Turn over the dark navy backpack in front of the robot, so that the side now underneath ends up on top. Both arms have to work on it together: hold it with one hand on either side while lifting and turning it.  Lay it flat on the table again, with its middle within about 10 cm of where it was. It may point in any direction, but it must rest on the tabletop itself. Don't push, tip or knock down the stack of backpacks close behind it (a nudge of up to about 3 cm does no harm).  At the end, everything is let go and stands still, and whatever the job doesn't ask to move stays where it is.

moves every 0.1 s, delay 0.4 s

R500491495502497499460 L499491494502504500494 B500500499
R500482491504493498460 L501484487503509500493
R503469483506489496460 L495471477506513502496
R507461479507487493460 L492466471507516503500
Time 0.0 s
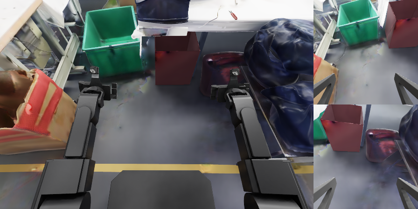C560 R579629351513554583599483496099e583605232 L438627351489552585599514504099e433605232

R506456478509487493460 L491462470508517504500
R504455478510487494468 L491460472508516503500
R504456478509486494488 L493461471507516503500
R504457478508486494500 L494462470507517503500
R506457479509487493500 L493463471508517503500
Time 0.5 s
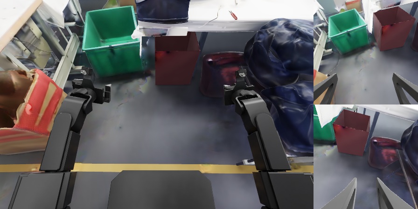C560 R578617344499545589597477513012e592601225 L438613342511543589597515480093e421601223

R503457478509487494500 L493464471508517503500
R503459476508487494500 L494465471506517503500
R503458477508486493500 L493465471506516504500
R503459478508486493500 L493464472507516504500
R503459478509487493500 L494466471507517503500
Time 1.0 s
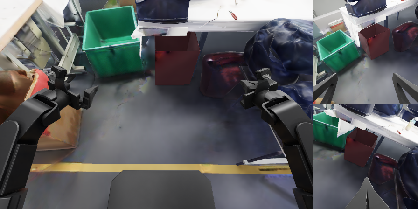C560 R579598333479533592589467532000e609592215 L437593329539531587586521454093e401588213

R502462478508487494500 L494468473506516503500
R501464479507487494500 L494471475505514503500
R502470484506491494500 L496477480504511502500
R502477487504493495500 L496482484503509501500
R499488492502496498500 L498492491501505501500
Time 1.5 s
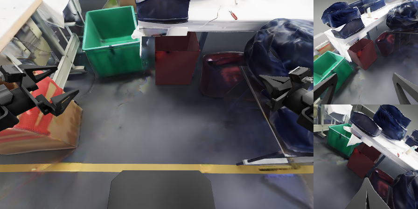C560 R580580323461523589577455546000e622580208 L435576316562522575569531434093e387573207

R500495497 L497500497
R498498499 L500503498
R498499499 L500503498
R498499499 L500503498
R498499499 L500503498
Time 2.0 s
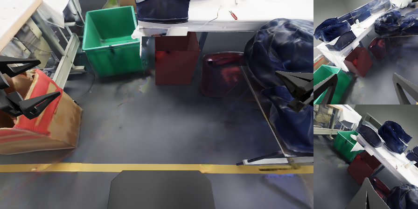C560 R581570317451520585567447551000e629570204 L434566308573519566557537427093e381563205

R498499499 L500502499
hold
hold
hold
hold
B505500500
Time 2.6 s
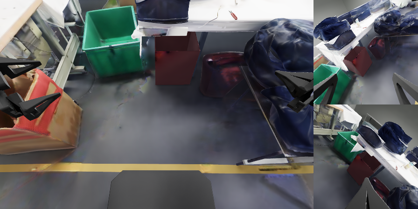C560 R580569317450519585567447551000e629570205 L434566308573520566557537426093e381563205

B510500500
B515500501
B518499501
B520499501
B520499501
B520499501
B520499501
B520499500
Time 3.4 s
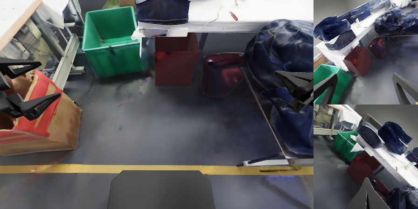C560 R580569317450519585567447551000e629570204 L434567308573520566557537426093e381563204

B521499501
B521498501
B521498501
B521498501
B520498501
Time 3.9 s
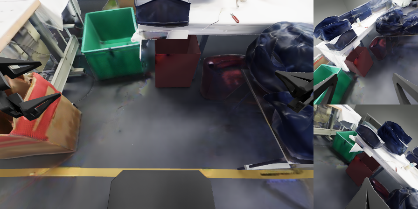C560 R580569317450519585567447551000e629570204 L434567308573520566557537426093e381563204

B520499501
B520499501
B520499501
B520499502
B520499502
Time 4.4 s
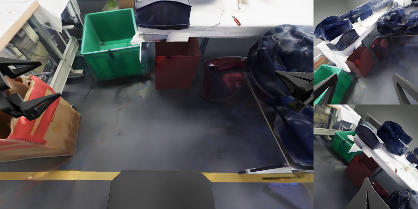C560 R580569317450519585567447551000e629570204 L434567308573520566557537426093e380563204

B520498501
B520498501
B521498501
B521499501
B521499501
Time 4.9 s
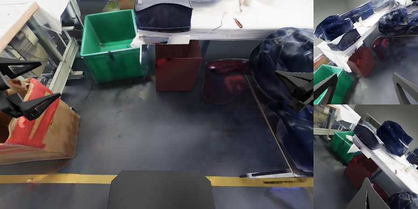C560 R580569317450519585567447551000e629570204 L434567308573520566557537426093e381563204

B521499501
B520499502
B520499501
B520498501
B520498502
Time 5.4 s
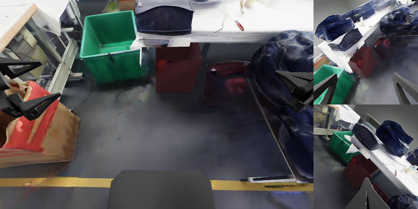C560 R580569317450519585567447551000e629570204 L434567308573520566557537426093e381563204

B520498501
B520499501
B520499501
B520499502
B521499502
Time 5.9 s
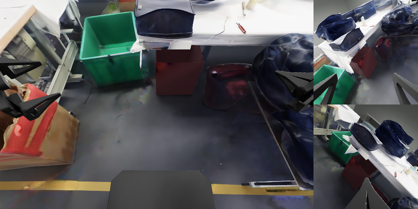C560 R580569317450519585567447551000e629570204 L434567308573520566557537426093e380563204

B521499501
B521499501
B521498501
B520498501
B520498501
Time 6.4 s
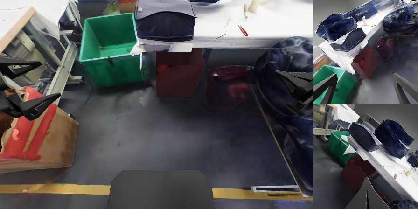C560 R580569317450519585567447551000e629570204 L434567308573520566557537426093e381563204

B520498501
B520499501
B520499502
B520499502
B520499501
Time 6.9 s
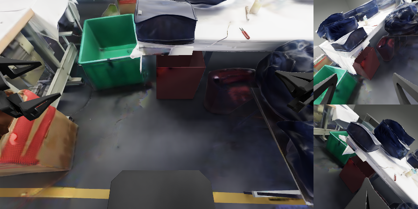C560 R580569317450519585567447551000e629570204 L434567308573520566557537426093e380563204

B520499501
B521499501
B521499501
B521499501
B520499501
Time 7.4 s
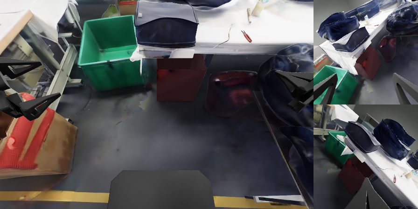C560 R580569317450519585567447551000e629570204 L434567308573520566557537426093e381563204

B520499502
B520499502
B520498501
B520498501
B520498501
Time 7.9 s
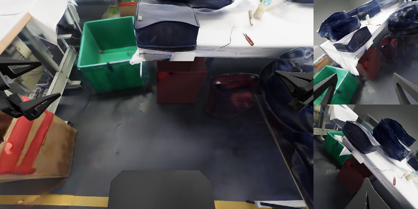C560 R580569317450519585567447551000e629570204 L434567308573520566557537426093e381563204

B520499501
B521499501
B521499501
B521499501
B521499502
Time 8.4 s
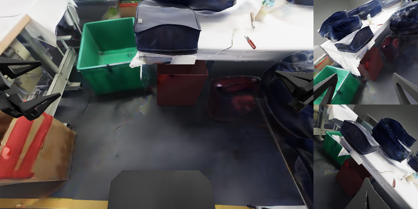C560 R580569317450519585567447551000e629570204 L434567308573520566557537426093e381563204

B520499502
B520499501
B520499501
B520499501
B520499501
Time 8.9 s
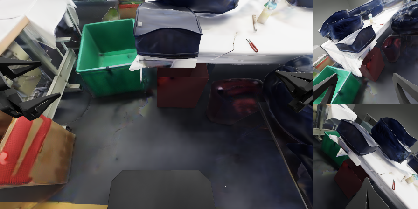C560 R580569317450519585567447551000e629570204 L434567308573520566557537426093e381563204

B520499501
B520499501
B520499502
B521499502
B521499501
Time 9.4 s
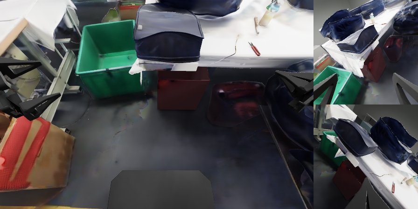C560 R580569317450519585567447551000e629570204 L434567308573520566557537426093e381563204

B521499501
B520499501
B520499501
B520499501
B520499501
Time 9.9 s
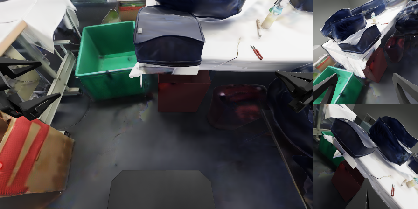C560 R580569317450519585567447551000e629570204 L434567308573520566557537426093e381563204

B520499501
B521499502
B521499502
B521499501
B520499501
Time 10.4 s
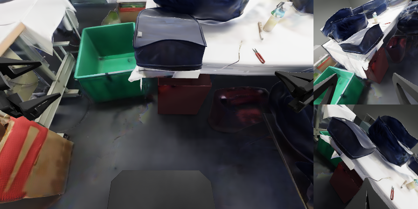C560 R580569317450519585567447551000e629570204 L434567308573520566557537426093e381563204

B520499501
B520499501
B520499502
B520499502
B520499501
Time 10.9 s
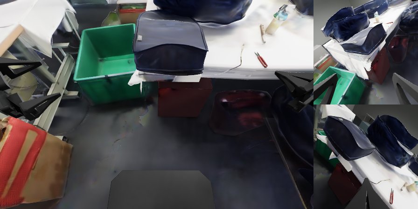C560 R580569317450519585567447551000e629570204 L434567308573520566557537426093e381563204

B520499501
B521500501
B521500501
B521500501
B521500501
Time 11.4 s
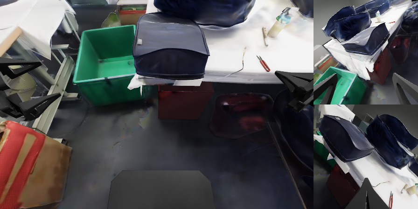C560 R580569317450519585567447551000e629570204 L434567308573520566557537426093e381563204

B520500501
B520500502
B520500502
B520500501
B520500501
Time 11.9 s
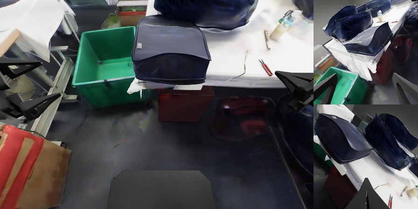C560 R580569317450519585567447551000e629570204 L434567308573520566557537426093e381563204

B521500501
B521500501
B521500501
B521500501
B520500502
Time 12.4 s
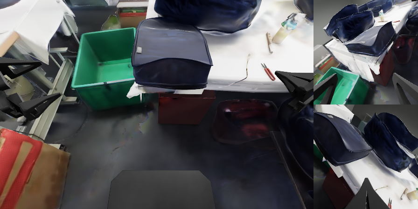C560 R580569317450519585567447551000e629570204 L434567308573520566557537426093e381563204

B520501502
B520501501
B520501501
B520500501
B520500501
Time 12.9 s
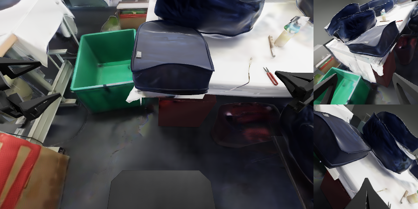C560 R580569317450519585567447551000e629570204 L434567308573520566557537426093e381563204

B520500501
B521500501
B521500501
B521500502
B521500502
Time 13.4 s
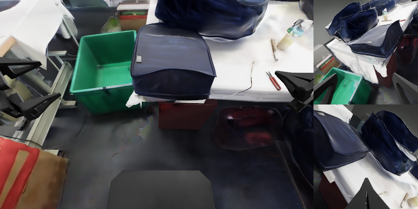C560 R580569317450519585567447551000e629570204 L434567308573520566557537426093e381563204

B520501501
B520501501
B520501501
B520500501
B520500501
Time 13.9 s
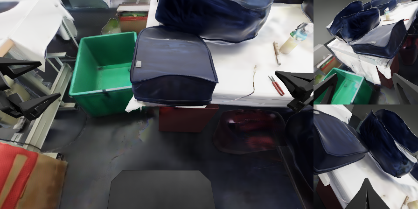C560 R580569317450519585567447551000e629570204 L434567308573520566557537426093e380563204

B521500502
B521500501
B521500501
B521500501
B520500501
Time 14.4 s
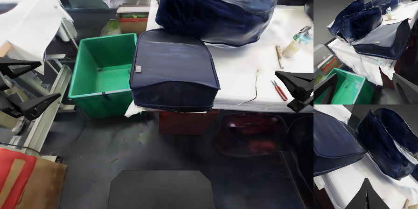C560 R580569317450519585567447551000e629570204 L434567308573520566557537426093e381563204

B520500502
B520501502
B520501501
B520501501
B520500501
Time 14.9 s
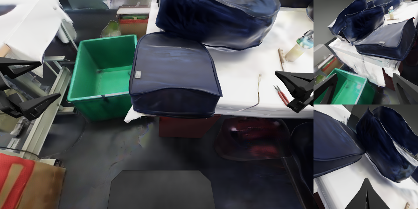C560 R580569317450519585567447551000e629570204 L434567308573520566557537426093e380563204

B521500501
B521500501
B521500501
B521500501
B520500502
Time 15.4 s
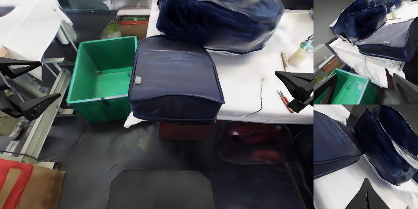C560 R580569317450519585567447551000e629570204 L434567308573520566557537426093e381563204

B520500502
B520501501
B520501501
B515501501
B511501501
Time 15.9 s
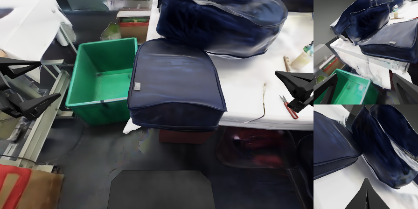C560 R580569317450519585567447551000e629570204 L434567308573520566557537426093e380563204

B506501500
hold
hold
hold
hold
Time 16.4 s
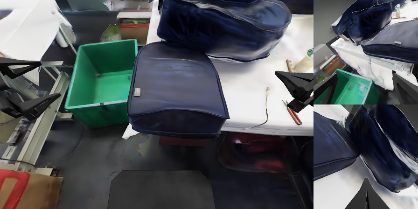C560 R580569317450519585567447551000e629570204 L434567308573520566557537426093e381563204

R496507508497497501500 L511507504495500500460
R491514515494494502500 L522515509490501501460
R491518521491493503500 L533518509488504501460
R493520522491493502500 L533513511488504501460
R496518519493495501500 L527510507491503501460
R495518518492495503500 L526512507490503501475
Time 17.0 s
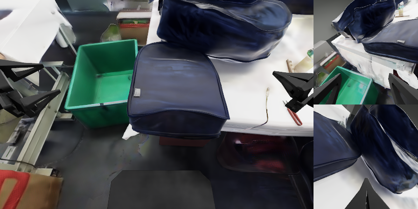C560 R577572319446521582566450556000e630570208 L436571310571525565558530424058e380563207

R492521517490493503500 L528516508486503501495
R497516515492495501500 L523512508491503501500
R498517515492495502500 L521513509490502500500
R494521515490493503500 L524522510484500500500
R497515514493496502500 L519513509491501499500
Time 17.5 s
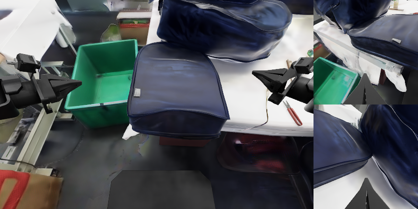C560 R572580326436528572560460569000e631571221 L448578314573539556556515418000e379564219

R497515512493496502500 L518513507491501499500
R491522509490492503500 L518520508485501501500
R489523513489492504500 L525519510484502499500
R491520513490494505500 L521519509485501499500
R493517508492496504500 L513513507490500500500
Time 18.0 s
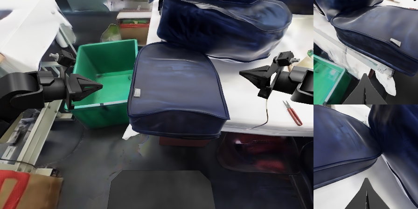C560 R568588331427536558552473581000e631570235 L458587317572553544554498416000e382568233

R494515506493497503500 L509511506491500500500
R493513504493496503500 L509510504491501500500
R493511504494497504500 L509510506492501500500
R494509504495497503500 L508507505493500499500
R495507502496498502500 L505505505495500500500
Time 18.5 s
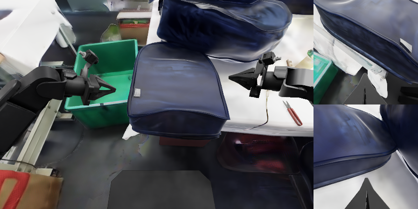C560 R565597335419540543542487590000e629570245 L466595319573562529552477418000e387572242

R495505504497498502500 L506505503495500499500
R494506501497497503500 L506505504495500499500
R493507502496498503500 L506506503495500500500
R494507502496498502500 L506505504495500500500
R495504502498498502500 L505501503497501499500
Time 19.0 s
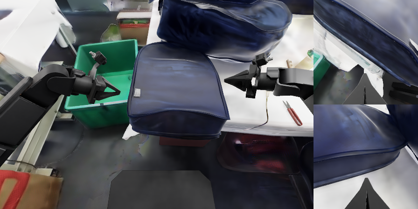C560 R563601335416542536537495593000e627570250 L469599320572566521552469420000e389574247

R497501503 L503500503
R497501502 L502499503
R497501502 L502499502
R497500502 L502499502
R497500501 L502499502
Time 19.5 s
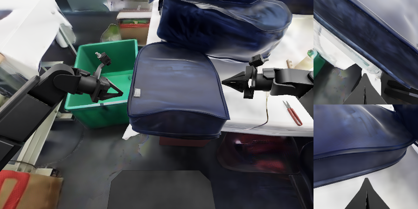C560 R562603335414541531534500594000e626571252 L470602320572567516551464422000e391575249

L502499502
L502499501
hold
hold
hold
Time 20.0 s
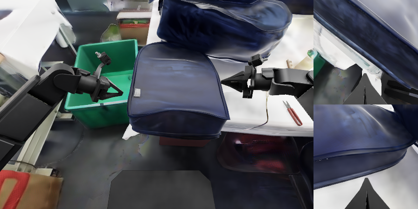C560 R561603336414540531534500594000e625571253 L470602321572567516551464422000e391575250

R493500499 L507500501
R487500498 L514500502
R481499496500500500500 L518499502
R478496494 L517499502
R478498491 L516499502
R479499491 L518498501
R478498491 L519497501
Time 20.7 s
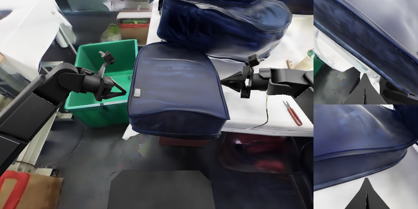C560 R558603337415542533536500593000e624572253 L475602322573566515551462423000e393577251

R477498491 L520497501
R479498489 L519497500
R480499487 L519497498
R480498483499498503500 L521497493
R479498479499496503500 L524496489
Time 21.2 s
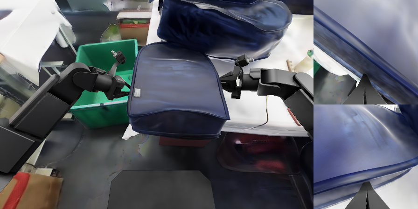C560 R551603336415542533536499593000e622575253 L482602323573567515551462423000e398580254

R479496474500496503500 L523494489501504497500
R479494471500496503500 L522492491501507496500
R479493467500496504500 L521492492501509496500
R478491467501497504500 L520490496501509496500
R478490464501498504500 L520489499502510496500
